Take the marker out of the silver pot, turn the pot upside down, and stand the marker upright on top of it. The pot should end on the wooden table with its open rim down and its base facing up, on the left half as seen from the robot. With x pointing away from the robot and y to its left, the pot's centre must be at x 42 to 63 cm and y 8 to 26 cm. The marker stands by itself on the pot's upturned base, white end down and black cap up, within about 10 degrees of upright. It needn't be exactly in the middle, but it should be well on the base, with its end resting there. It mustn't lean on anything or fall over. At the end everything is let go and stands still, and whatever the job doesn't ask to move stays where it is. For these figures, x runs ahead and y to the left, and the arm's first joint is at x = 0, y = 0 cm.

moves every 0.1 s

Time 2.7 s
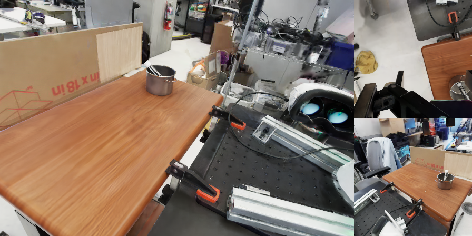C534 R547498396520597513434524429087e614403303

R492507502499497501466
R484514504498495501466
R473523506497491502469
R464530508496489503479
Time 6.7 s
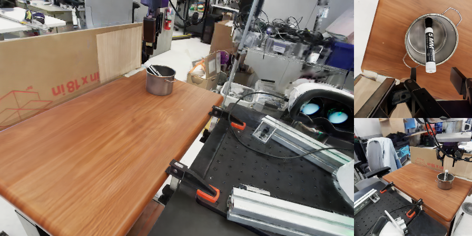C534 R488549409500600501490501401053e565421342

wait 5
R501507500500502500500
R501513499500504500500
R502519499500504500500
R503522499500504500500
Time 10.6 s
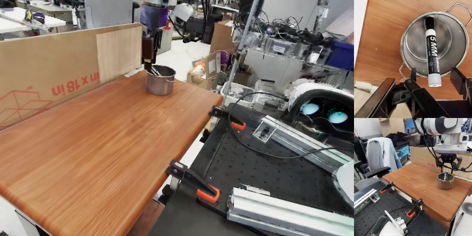C534 R488560408500600501486501401053e561426346

hold
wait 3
R500500500500500500460
R500500500500500500460
R500500500500500500460
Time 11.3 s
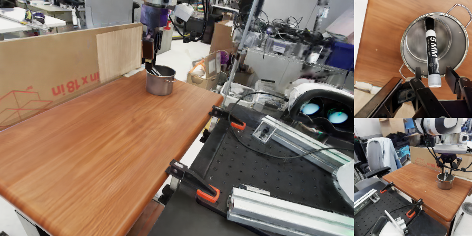C534 R488560408500600501486501401035e561425345

R500500500500500500460
R500500500500500500470
R500500500500500500480
R500500500500500500485
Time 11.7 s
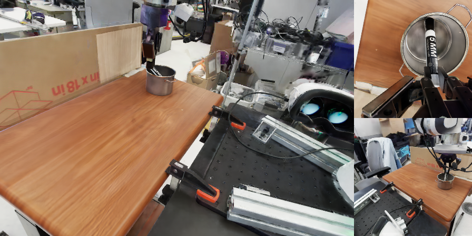C534 R488560408500600501486501401015e561425345

R500500500500500500485
R500500500500500500485
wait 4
R498489500
R497478501
R494457500
R494440500499501499490
R496441493496508495490
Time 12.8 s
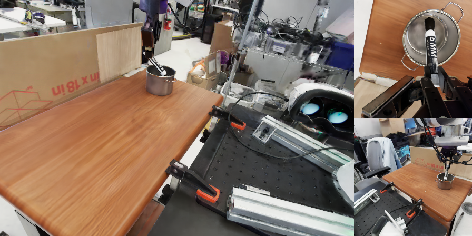C534 R487550408499600501485501401015e564422343

R499449487493514493490
R503471482491519490490
R505491479489521490490
R505504478488523489490
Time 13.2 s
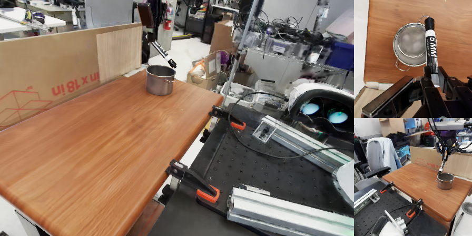C534 R490539403508599493467496406015e566419339

R504510478487524490490
R501511479487525490490
R500511479487525490490
R499511479487525490490
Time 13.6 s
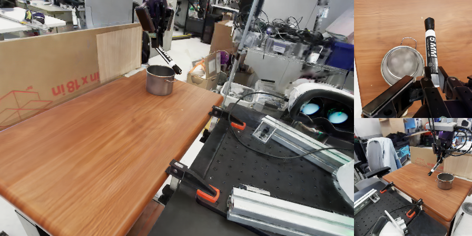C534 R493541396515597482447492416015e565420340

R499510479487524490490
R499512477487524490490
R499514476487524490490
R500519472487525490490
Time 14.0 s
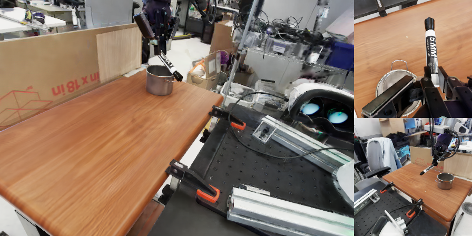C534 R496544388519592466425491435015e562423342

R501522470487525490490
R503527467487524491490
R505531465487523491490
R505527471489518493490
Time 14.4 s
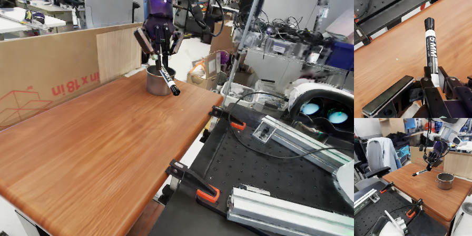C534 R499552379518586453411494455015e560425344

R506527470490517493490
R505528469490518494490
R503525472491517495490
R503529474492516496490
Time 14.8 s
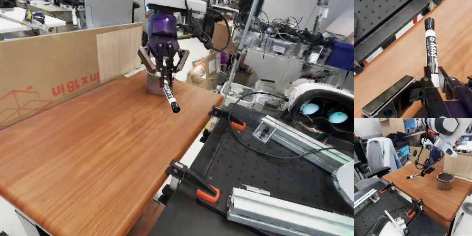C534 R503559370517581444405499470015e558427346

R501530478493514497490
R500529481493513498490
R498523486494510499490
R495521492496508500490
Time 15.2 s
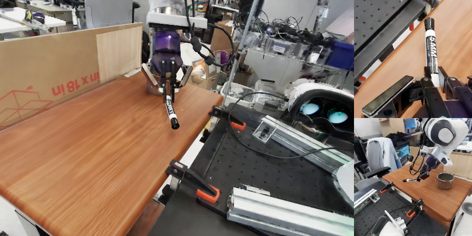C534 R505567365515578439402502479015e557430347

R493519496497506501490
R491517498497504502490
R491515498497504502490
R490514499497503502490
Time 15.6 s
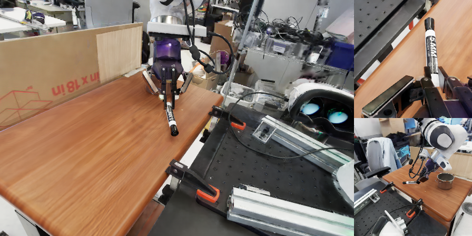C534 R506571364514577438402503482015e556432348

R490513499498503502490
R489513500498502503490
R488511500497502503490
R488510499497502503490
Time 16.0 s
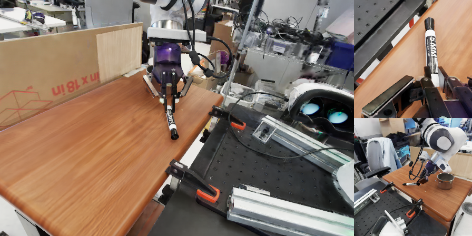C534 R506573364514577438402504482015e555433348

R488510499497502503490
R487508500497502503490
R487507500497502503490
R486505500497502504490
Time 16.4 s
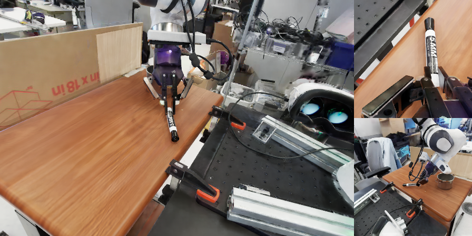C534 R507574364515577438402504482015e554434349

R486505500497502504490
R486504500497502504490
R489504500498501503490
R493504501498500502490
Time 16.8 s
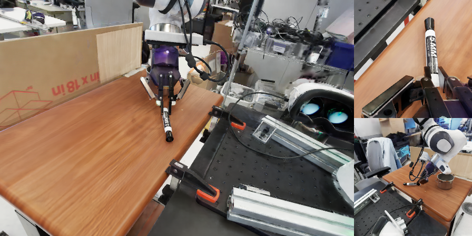C534 R504575364512577437401502484015e554435350

R496502501
hold
hold
R502498499
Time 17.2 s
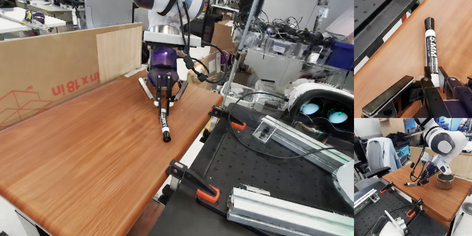C534 R503576364511576437401501484015e554436351

R502498499
R502498498
R502498498
R502498499
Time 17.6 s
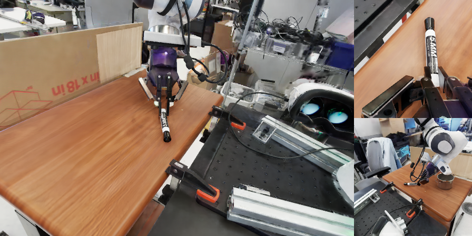C534 R503576364511576436401501484015e554436351

R502498499
R502498500
hold
hold
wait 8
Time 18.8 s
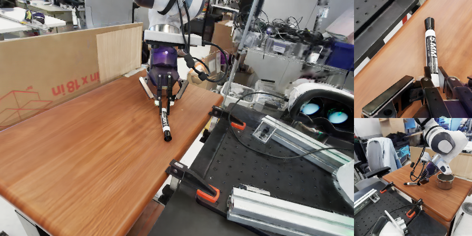C534 R503575364511576436401501484015e554436351

hold
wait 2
R501501499500500500540
R501501499500500500540
R501501499500500500540
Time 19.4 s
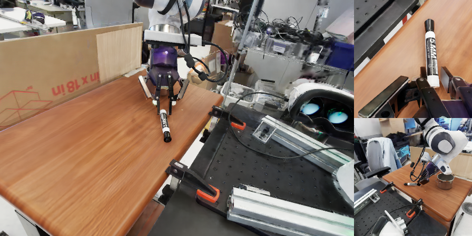C534 R503575364511576436401501484030e554436351

R501501499500500500534
R500501499501500500525
R500500500501500500516
R499500500501500500507
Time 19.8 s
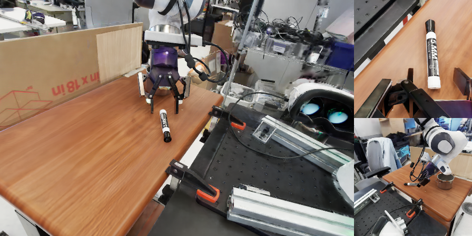C534 R503575364511576436401501484061e554436351

hold
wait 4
R500502501
hold
R500491502502499501500
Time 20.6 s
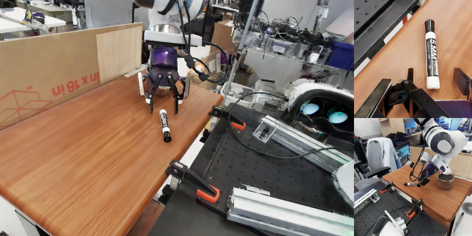C534 R503575364511576436401501484061e554435350

R500480502504498502500
R500463505509496504500
R501450506514494507500
R504453509518492509500
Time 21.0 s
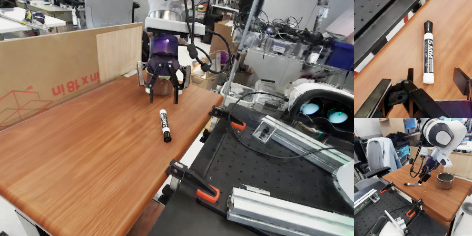C534 R502567367510582444402498479061e558428346

R507461510520491510500
R511475512521491510500
R513487513521490510500
R513494515520490510500
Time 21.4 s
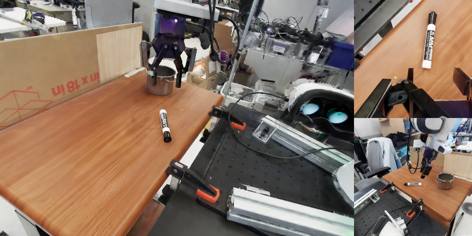C534 R503559372505594465405494470061e566417337

R512497516520489510500
R511496517521489510500
R510495518521489510500
R510494517521489510500
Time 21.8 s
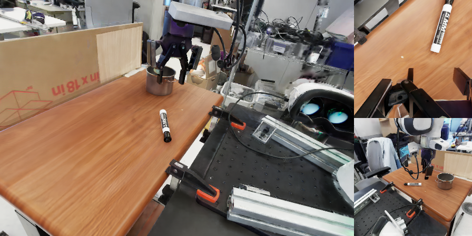C534 R505559378497599487409492459061e572413332

R509493518521489510500
R509493518521489510500
R509494518520489510500
R508494518520490510500
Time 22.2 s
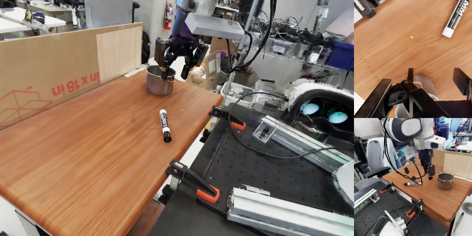C534 R507557383487599509415493448061e575411329

R508495518520490510500
R505496513514493507500
R504497510512495506500
R501497511511496505500
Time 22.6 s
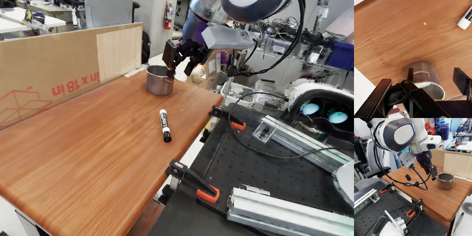C534 R510556387477595523421496439061e576410328

R500497512511497506500
R499500510508498504500
R500503512508498503500
R500503515509497503500
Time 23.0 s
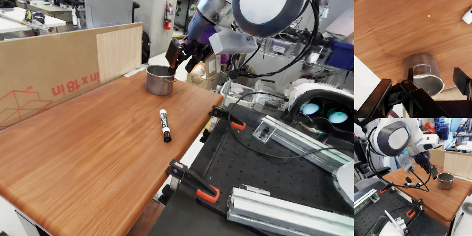C534 R510554389471590531423497436061e574410326

R500504515509497503500
R501505514508497501500
R501505514507497500500
R500504513505498499500
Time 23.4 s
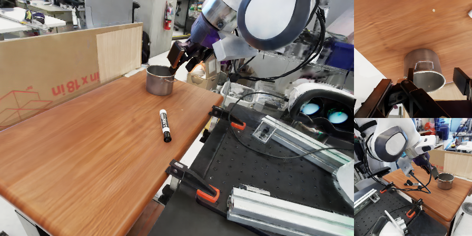C534 R510554390467587536425498434061e570412326

R499504512504498499500
R499504511503499499500
R499504510502499498500
R500504510
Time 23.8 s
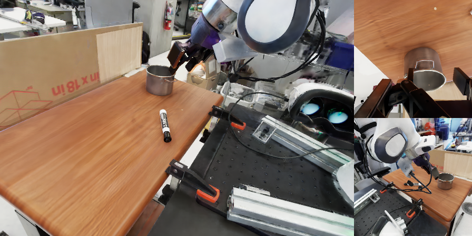C534 R510554391466587536425498434061e569412326

R500504509
R499503509
R499502508
R498502507
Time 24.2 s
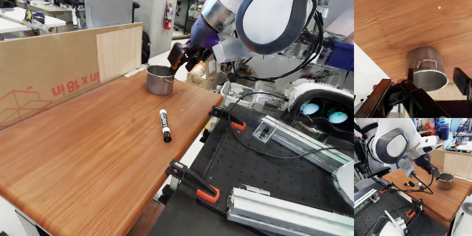C534 R510555392467587537426500433061e568413326

R499501504
R500501502
hold
hold
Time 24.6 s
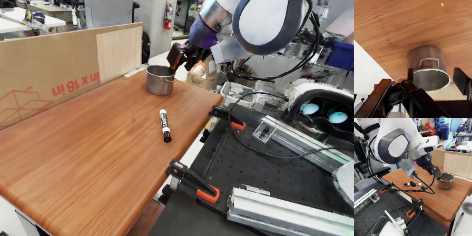C534 R510555393467587538426501433061e567414326

hold
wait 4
R499498499
R499498499
R497504501500499501500
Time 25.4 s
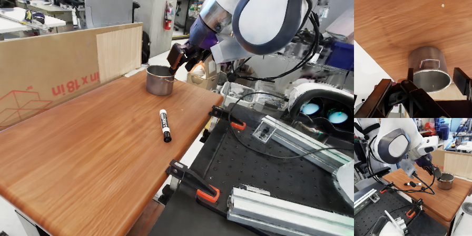C534 R510555393468587538425501433061e567414327

R495510504500498501500
R494515507
R493518509
R492519509501498501500
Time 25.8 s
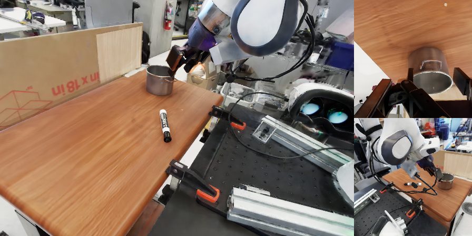C534 R509558395468587537427501432061e566415329

R491519506
R492516504
R492515503
R492514502
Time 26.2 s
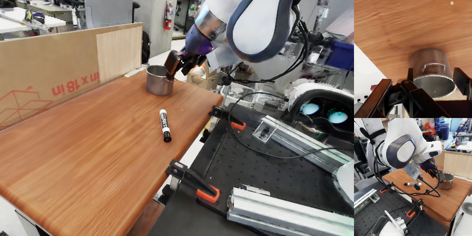C534 R508561397468587537428502431061e563418331

R492513502
R493513502
R494512501
R495510500
